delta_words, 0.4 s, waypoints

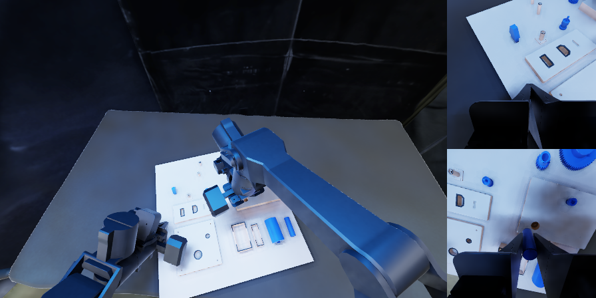R 28 485 185, -5 100 8, 89 1 46, 12. L -183 541 125, 21 75 63, 95 0 -32, 0. Camera 561, -3 82 57, 100 4 0

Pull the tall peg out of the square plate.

R left 4 up 3 near 2 ccw 1 close 12 L left 1 down 1 near 2 tipaway 0
